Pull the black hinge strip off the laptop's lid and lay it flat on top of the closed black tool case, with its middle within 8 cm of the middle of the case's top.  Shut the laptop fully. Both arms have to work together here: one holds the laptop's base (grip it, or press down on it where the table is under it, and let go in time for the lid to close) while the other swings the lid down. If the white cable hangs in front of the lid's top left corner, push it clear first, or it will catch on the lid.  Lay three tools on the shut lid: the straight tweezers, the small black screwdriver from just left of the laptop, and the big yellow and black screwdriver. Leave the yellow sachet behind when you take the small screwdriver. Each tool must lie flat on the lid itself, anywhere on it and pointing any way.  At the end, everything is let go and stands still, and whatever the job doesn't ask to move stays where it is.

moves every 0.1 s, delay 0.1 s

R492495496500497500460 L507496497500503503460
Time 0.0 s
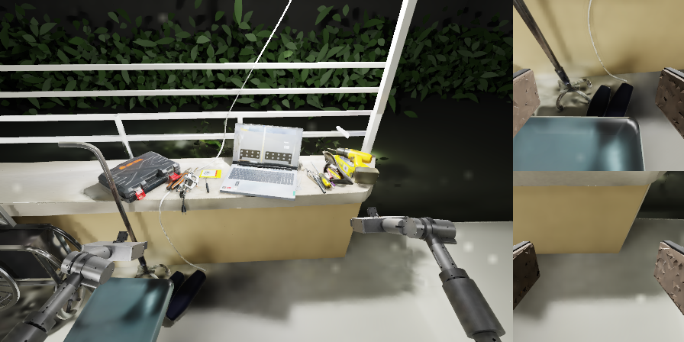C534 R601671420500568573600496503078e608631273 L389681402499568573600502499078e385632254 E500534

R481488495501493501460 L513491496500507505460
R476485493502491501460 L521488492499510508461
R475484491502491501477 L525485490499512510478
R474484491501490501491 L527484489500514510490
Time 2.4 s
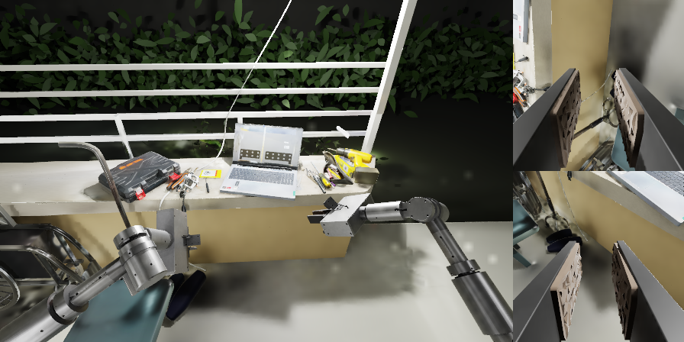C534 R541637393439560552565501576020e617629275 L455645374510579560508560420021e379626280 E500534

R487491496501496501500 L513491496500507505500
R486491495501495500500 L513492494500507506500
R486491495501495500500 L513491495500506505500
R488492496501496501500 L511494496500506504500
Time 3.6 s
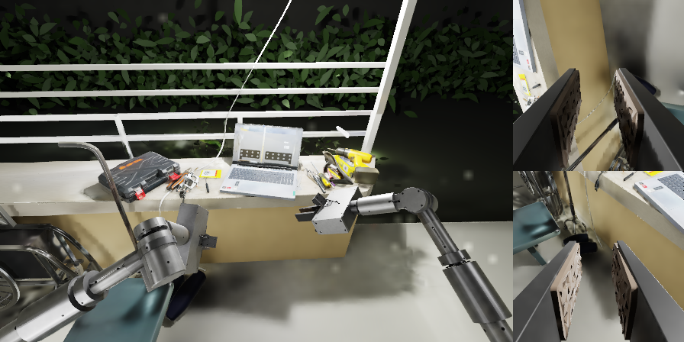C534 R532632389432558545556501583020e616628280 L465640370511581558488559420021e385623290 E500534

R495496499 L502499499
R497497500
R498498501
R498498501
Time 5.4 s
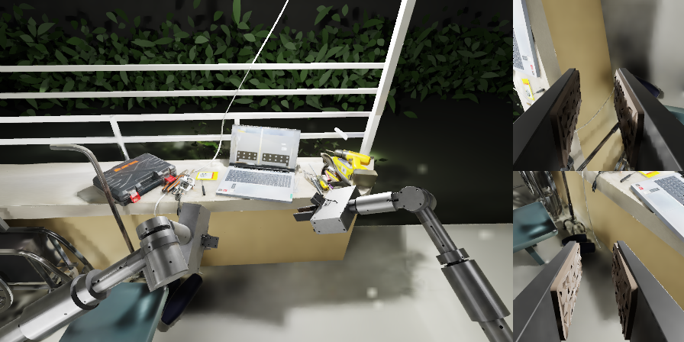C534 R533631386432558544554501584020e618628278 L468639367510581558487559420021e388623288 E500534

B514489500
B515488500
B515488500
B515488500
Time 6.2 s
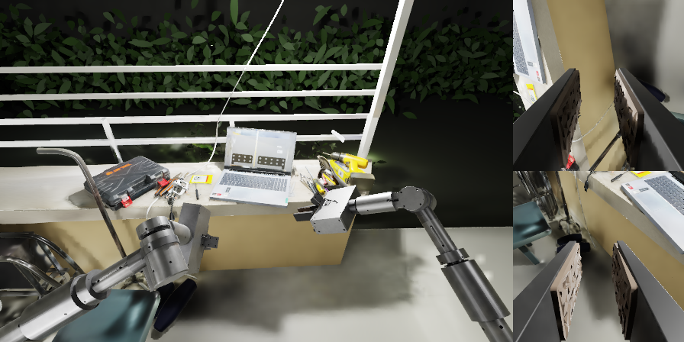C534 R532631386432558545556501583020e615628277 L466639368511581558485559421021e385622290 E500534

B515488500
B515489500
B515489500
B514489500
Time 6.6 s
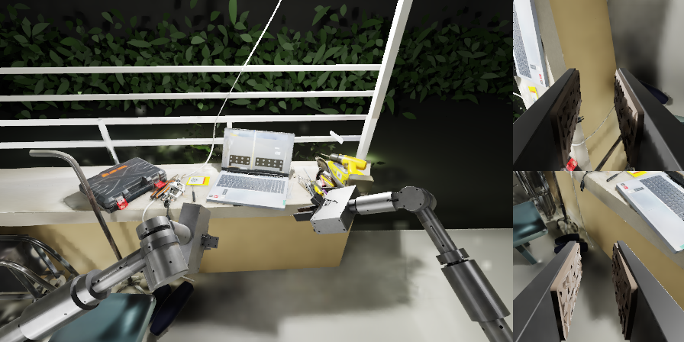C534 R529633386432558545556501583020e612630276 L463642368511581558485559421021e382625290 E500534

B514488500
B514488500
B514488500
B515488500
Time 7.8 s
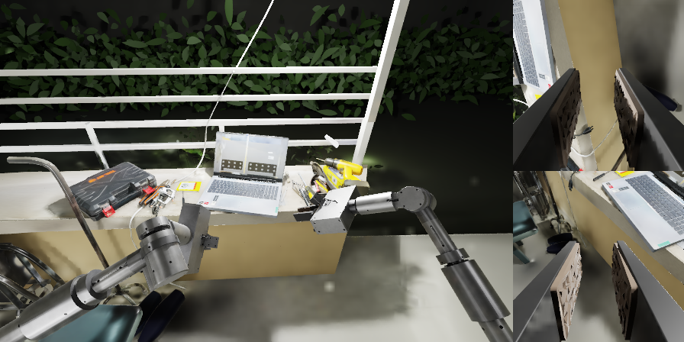C533 R527626390432558544554501584020e612623282 L462634370510581558487559420021e383618292 E500534

B515488500
B515488500
B515488500
B514488500
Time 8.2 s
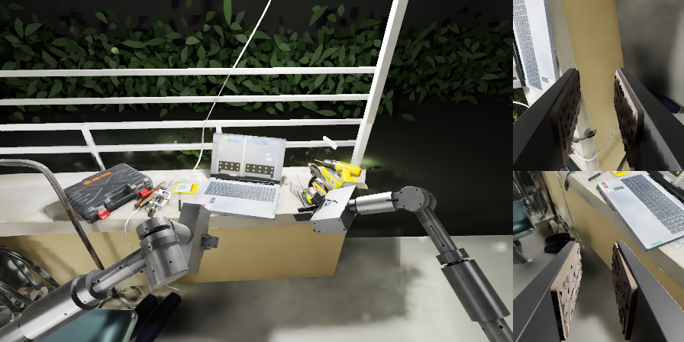C534 R531630386432558544554501584020e616627278 L466639367510581558487559420021e387622288 E500534

B514488500
B514489500
B516492500
B517495500
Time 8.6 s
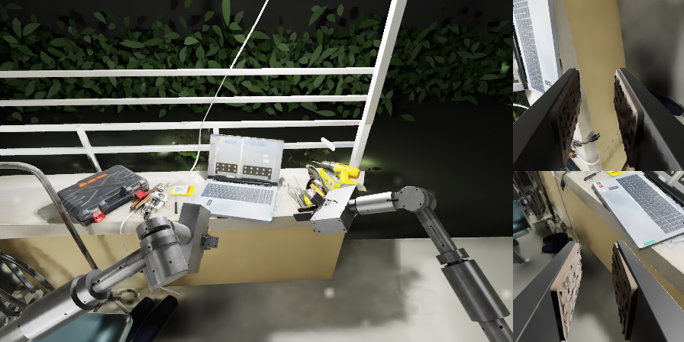C533 R530630386432558544555501584020e614627279 L465639367510581558486559420021e385622289 E500534

B518497501
B518498500
B518499500
B518499500
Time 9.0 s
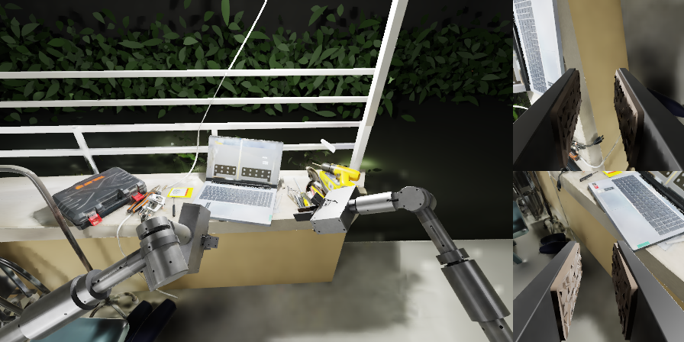C533 R531630384432558544554501584020e616627276 L466638364510581558487559420021e387622286 E500534

B518500500
B519500500
B519500500
B519500500
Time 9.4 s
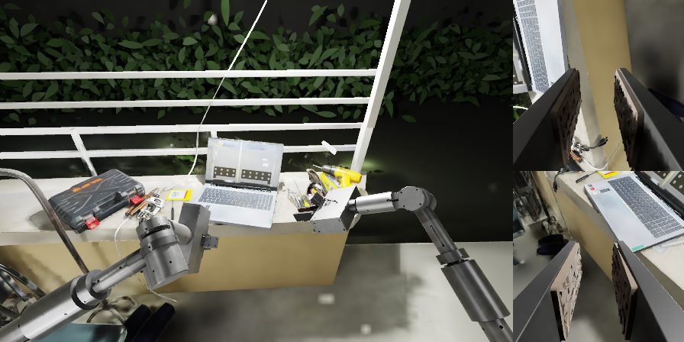C534 R531629386432558544555501584020e615626278 L465637367510581558486559420021e386621288 E500534

B518500500
B518500500
B518500500
B518500500
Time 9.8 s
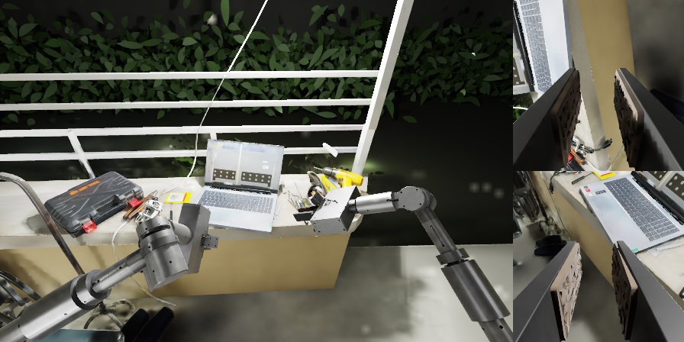C534 R530631386432558544554501584020e615628278 L465640366510581558487559420021e386623287 E500534

B519500500
B519500500
B519500500
B518500500
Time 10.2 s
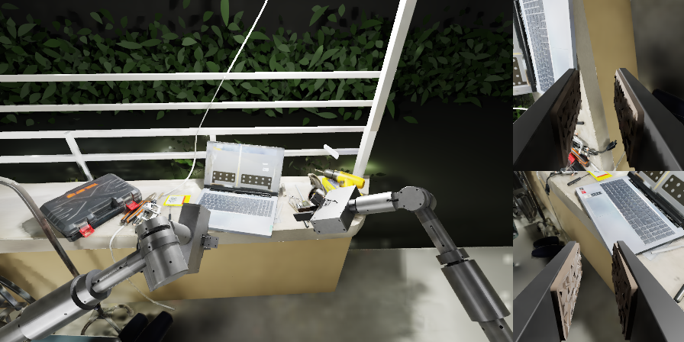C534 R531630388432558544555501584020e616627280 L466639369510581558486559420021e386622290 E500534

B518500500
B518500500
B518500500
B518500500
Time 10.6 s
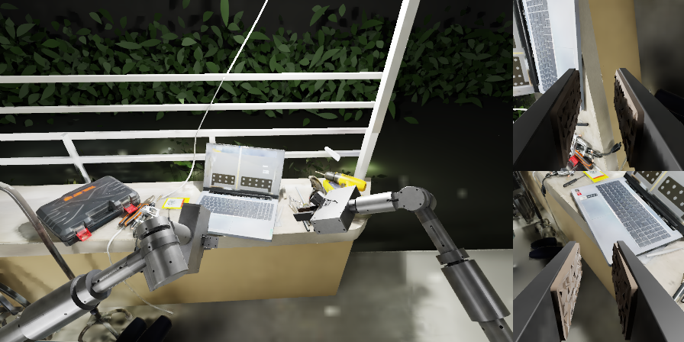C534 R531631384432558544555501584020e615628276 L465640365510581558486559420021e385623287 E500534

B518500500
B519500500
B519500500
B519500500
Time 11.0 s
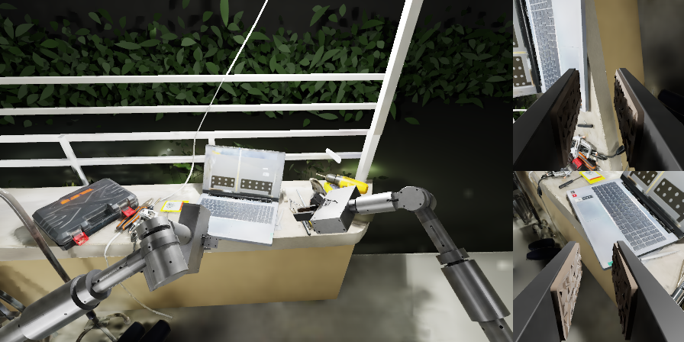C534 R529630387432558544554501584020e614627279 L464639368510581558486559420021e385622289 E500534

B518500500
B518500500
B518500500
B518499500
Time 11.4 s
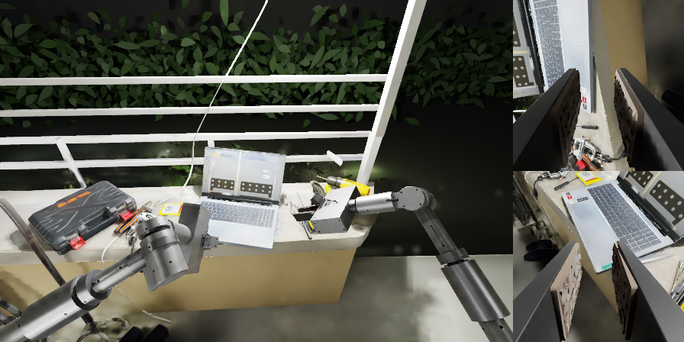C534 R533628387431558544554501584020e618625280 L468636368510581558487559420021e389620289 E500534

B519500500
B519500500
B519500500
B519500500
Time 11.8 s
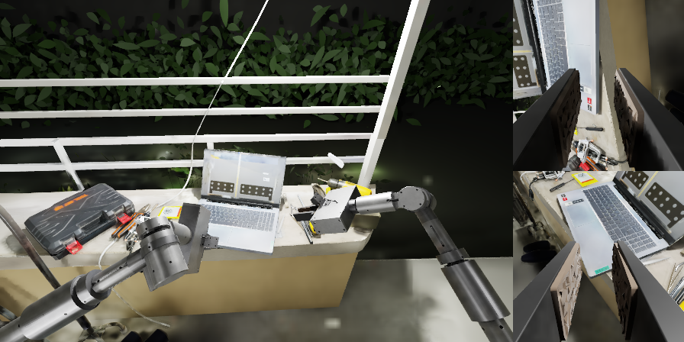C533 R525629386432558544555501584020e610626277 L460637367511581558486559420021e380621289 E500534

B518500500
B518500500
B518500500
B518500500
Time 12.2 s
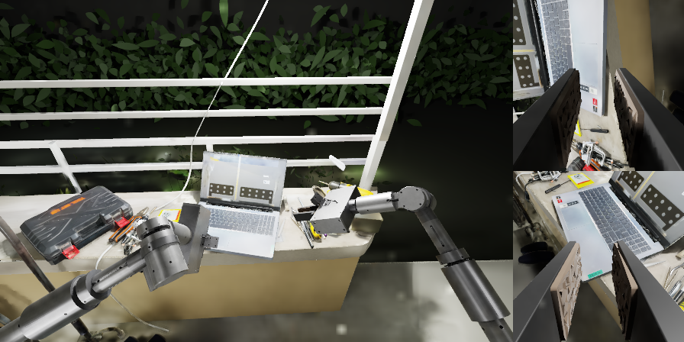C534 R531628386432558544555501584020e615625278 L465637367511581558486559420021e385620289 E500534

B518500500
B518500500
B518500500
B519500500
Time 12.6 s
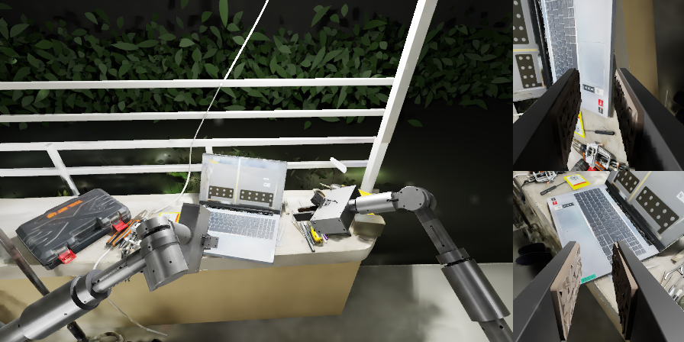C533 R531628386432558544555501583020e616626278 L466637368511581558486559420021e386620290 E500534

B519500500
B519500500
B519500500
B518500500
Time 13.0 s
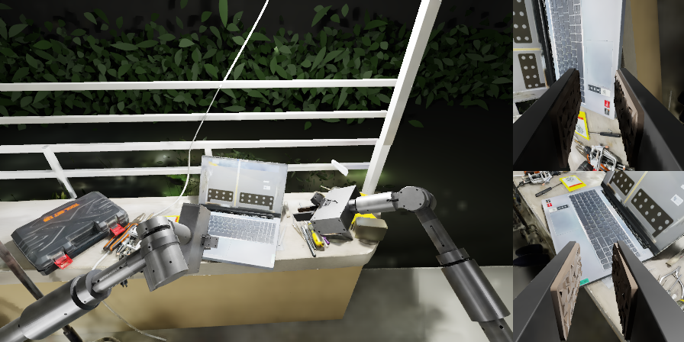C532 R534627387432558545555501583020e617624279 L468635369511581558486559420021e388619291 E500534

B518500500
B518500500
B518500500
B518500500
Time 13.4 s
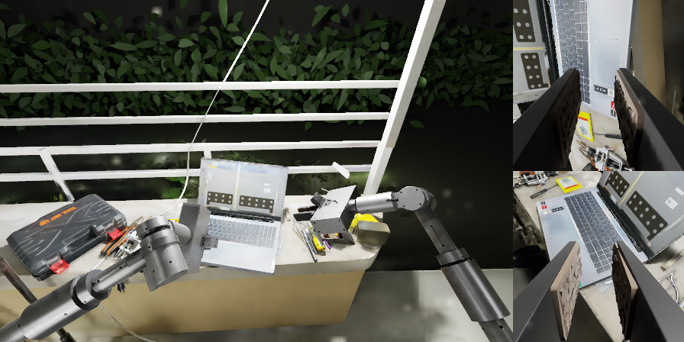C534 R531631387431558544554501584020e616628279 L465639367510581558487559420021e386623288 E500534

B519500500
B519500500
B519500500
B518500500
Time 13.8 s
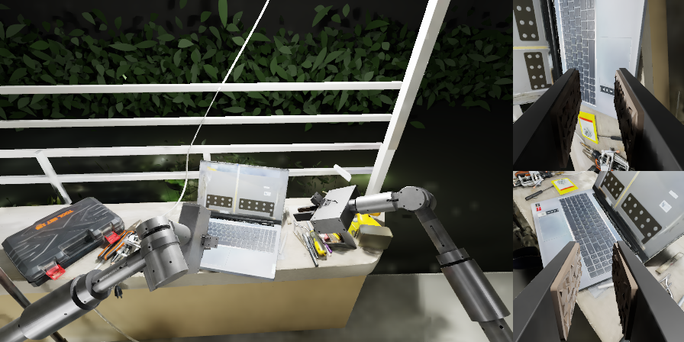C533 R532627390432558544554501584020e617624282 L467636371510581558487559420021e387619292 E500534

B518500500
B518500500
B518500500
B519500500
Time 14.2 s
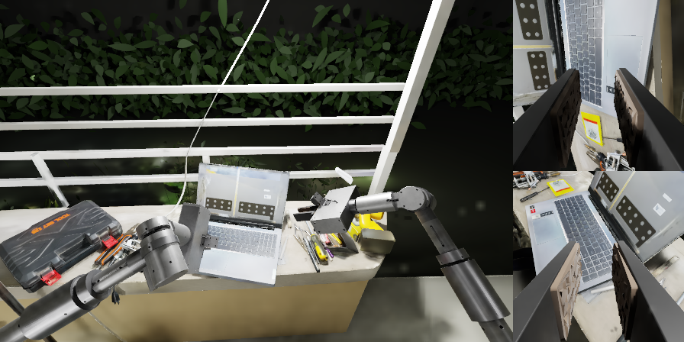C534 R532632385431558544554501584020e617629278 L467640365510581558487559420021e388624286 E500534

B518500500
B519500500
B518500500
B518500500
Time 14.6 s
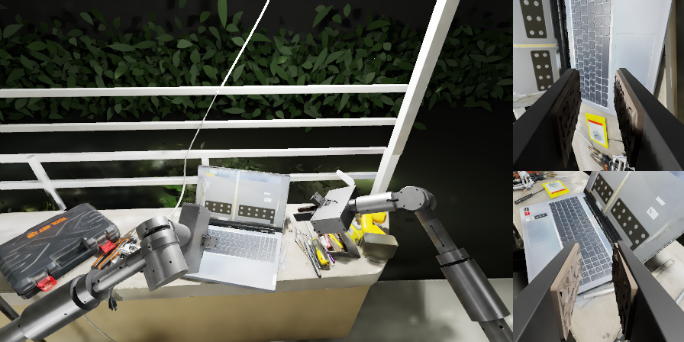C533 R529627386432558544555501584020e614624278 L464636368511581558486559420021e384619289 E500534

B518500500
B519500500
B519500500
B519500500
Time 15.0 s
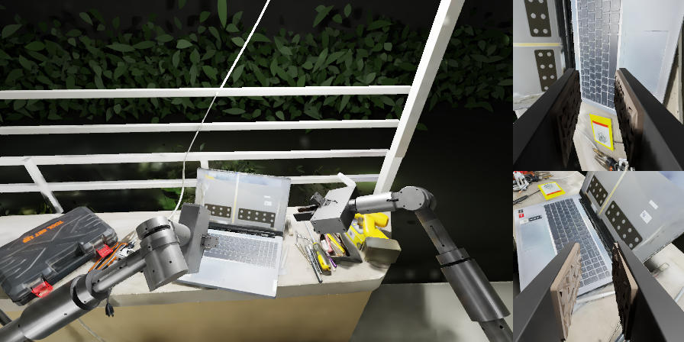C533 R530626384432558545556501583020e614623275 L465635366511581558485559420021e384618288 E500534

B519500500
B518500500
B518500500
B518500500
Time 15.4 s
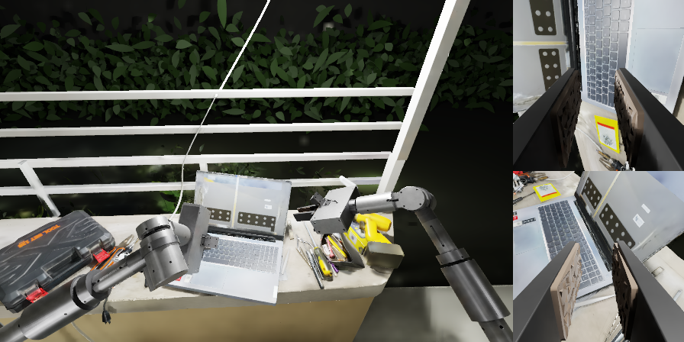C534 R531630386432558545556501583020e615627277 L466638367511581558485559421021e385622290 E500534

B518500500
B518500500
B519500500
B519500500
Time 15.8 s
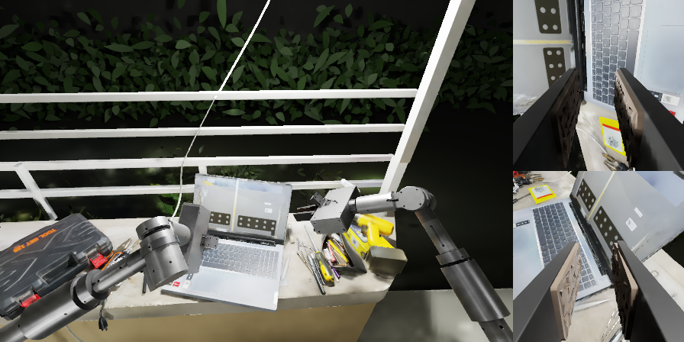C534 R534632387431558543553501584020e620629280 L469641367510581558487559420021e390624288 E500534

B519500500
B518500500
B518500500
B518500500
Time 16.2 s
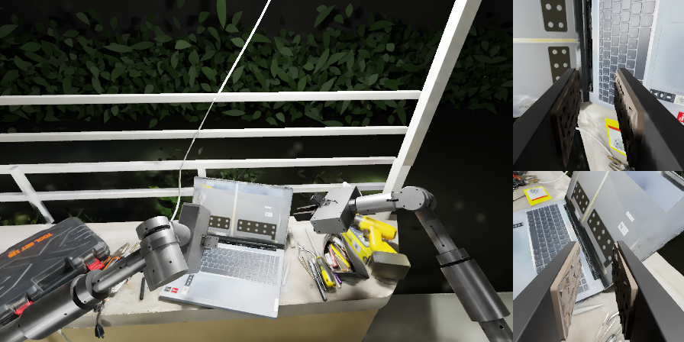C534 R530630389432558544554500584020e615627282 L465639370510581558487559420021e386622291 E500534

B518500500
B519500500
B514500500
B509500500
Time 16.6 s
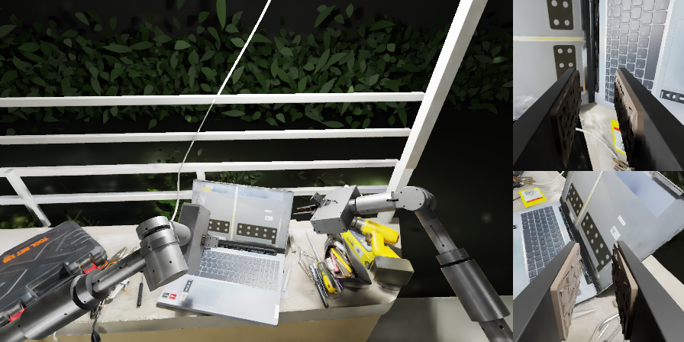C534 R527631383432558544555500584020e612628275 L462640365511581558486559420021e382623286 E500534

hold
hold
hold
hold
E535589
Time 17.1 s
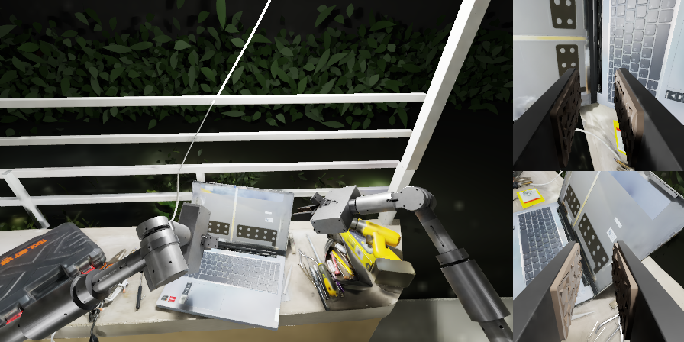C534 R527631383432558544555500584020e612628275 L462640364511581558486559420021e382623286 E501536

E535589
E514547
E501509
hold
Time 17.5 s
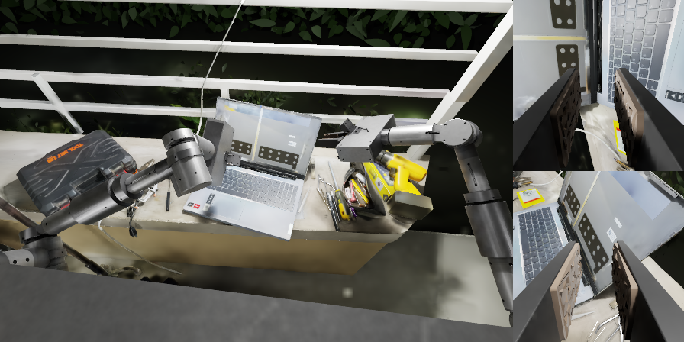C552 R550624372437558551563500578020e623621256 L483633360516581557478559422021e396616290 E507551

hold
R503504504500497501480 L491505499
R505509508500495501480 L481511498
R507511510500495500500 L474517497
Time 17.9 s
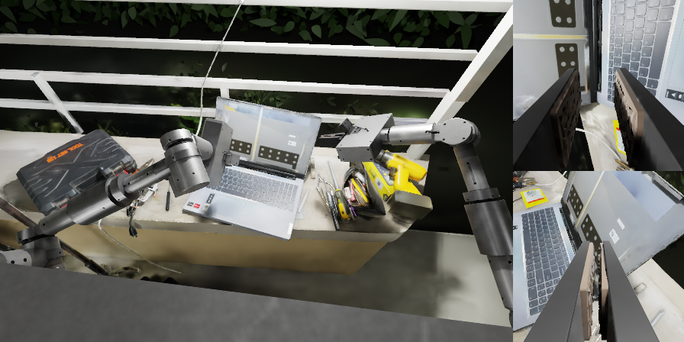C552 R550625373435558549560501580001e624621257 L481634360516581557478559422021e393616289 E507551

R507510510500495500500 L472519497
R508510511500495500500 L472519497
R509511512500494500500 L471519496
R509511512500494500500 L471519496
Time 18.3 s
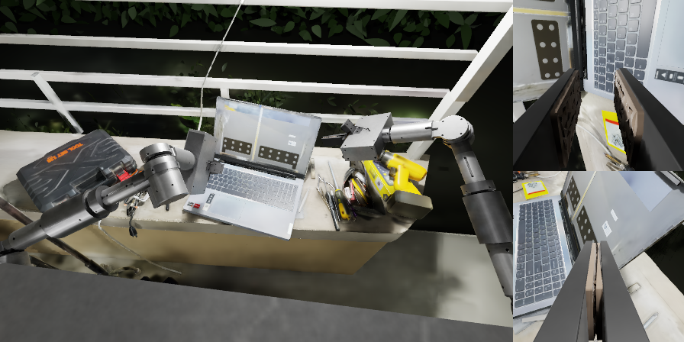C552 R554631378431558543553500585000e626619262 L469642358516581557478559422021e380616280 E507551

R509511512499494501500 L471519496
R508511512499494501500 L471519497
R508511513500494500500 L471519496
R507511512500494500500 L471519496
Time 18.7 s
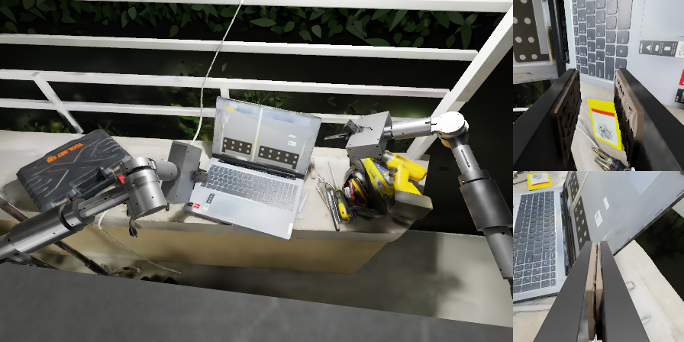C552 R557635382427558537546501589000e627616268 L459649357517581556478559422021e370615272 E507551

R507511512500494500500 L471519496
R505509512500496500500 L472521498
R502507512500497500500 L474522499
R499506511 L477524500
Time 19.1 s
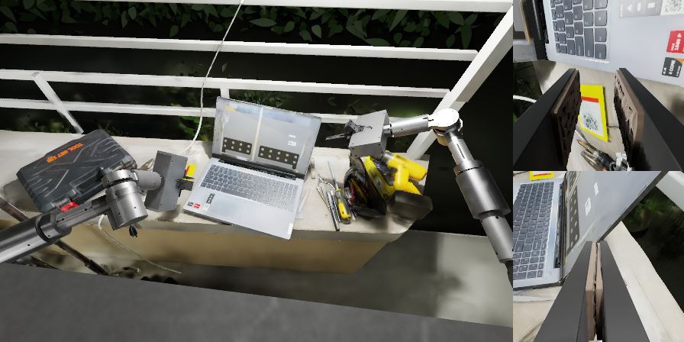C552 R560640387425558531539501592000e627613274 L448657355517581557478559422021e360612263 E507551

R497506511 L480527501
R495505510 L484528502
R494503509 L486528503
R494502507 L492525502
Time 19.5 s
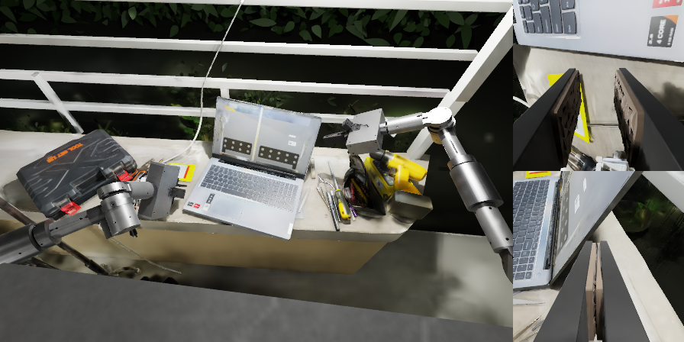C552 R559642392425558531538501592000e625611279 L441668356517581556478559422021e356609258 E507551

R494502506 L497522500
R494501504 L504513499
R493500502 L508505497
R493500503500499500500 L508501495
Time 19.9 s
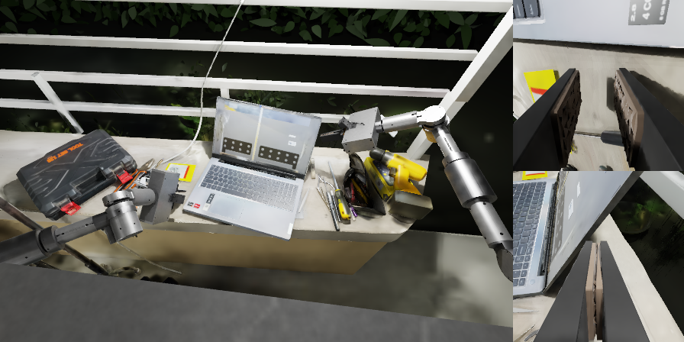C552 R556643394424558531538501592000e623610281 L439675356516581556478559422021e356610256 E507551

R493500504500498500500 L506500493500499500500
R494499504500497500500 L504500492500498500500
R494499504500497500500 L502501491500497500500
R495499505500497501500 L501501491500497500500
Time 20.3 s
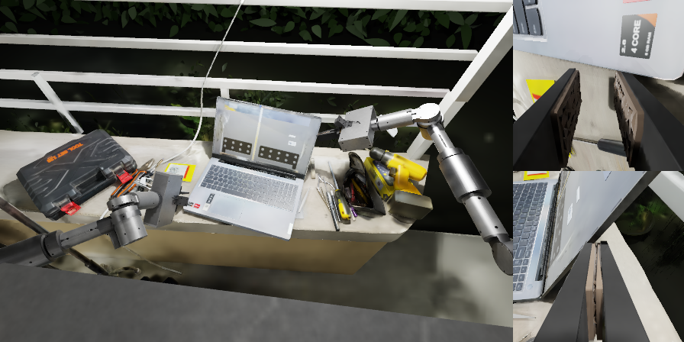C552 R554643395424558529536501593000e622608284 L442675354514580558479559422021e358611255 E507551

R495499505500497501500 L502500491500497500500
R495499505500497500500 L501500491500497499500
R496499504 L501501492500497499500
R496499503500498500500 L501501493
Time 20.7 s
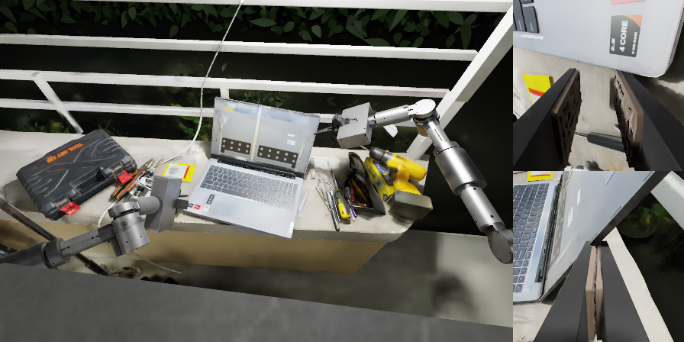C552 R552643398422558526532501595000e620606288 L441675351512580559483560422021e360612251 E507551

R497500501 L501500496
R497500501 L501501496499499500500
R498500502500498500500 L502501495
R497500502 L502500494500498500500
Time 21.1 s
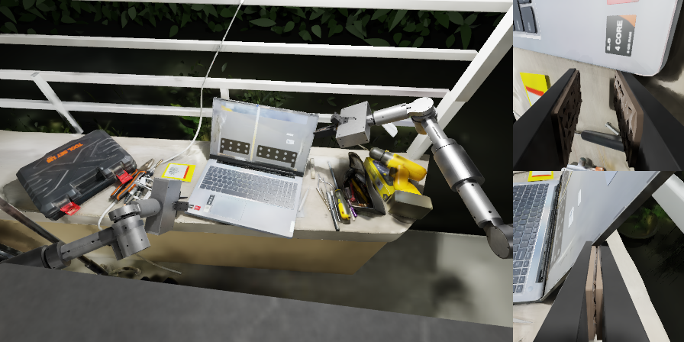C552 R551643398422558525530501595000e620604289 L442675350510580559484559421021e361613249 E507551

R497499502500498500500 L502500495
R498499501 L502501497
hold
hold
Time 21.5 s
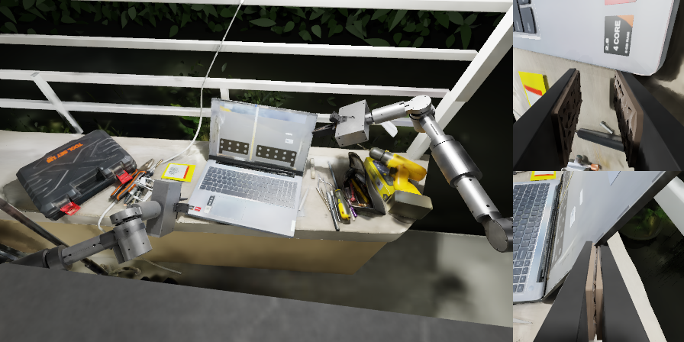C552 R551643399422558523528501596000e619603291 L442675348509580559485560421021e362613248 E507551

hold
R507500498 L502500497
R514500496 L503500494500499499500
R512498493500504500500 L503500494
R507495490500507500500 L503501494499499500500
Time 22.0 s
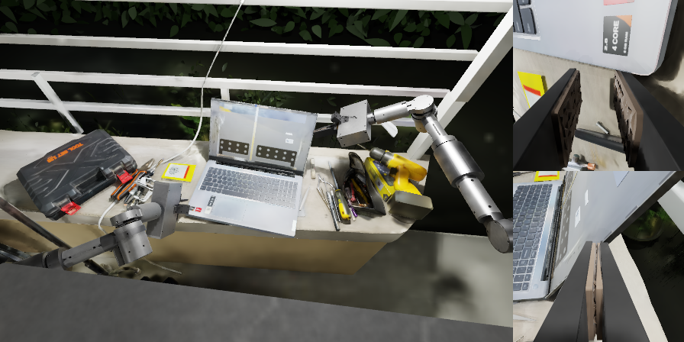C552 R552642398421557523528501596000e620604290 L442675347509580559486560421020e362613247 E507551

R499492486500511500500 L503500494
R493490484500514500500 L503500494500499500500
R495495489501508500500 L502500496
R492498496500505499500 L502500497
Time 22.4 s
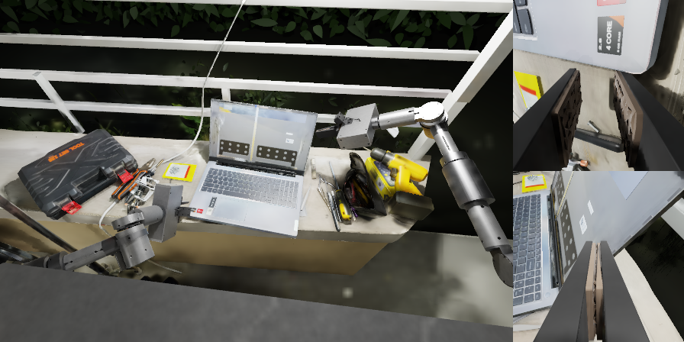C552 R552638392425557534543501590000e622612279 L444675345508580559487559421020e364614246 E507551

R488496500500507499500 L502500497
R488494501501506500500 L502500497500499500500
R490496500500504500500 L502500497
R493497500500504500500 L501500498
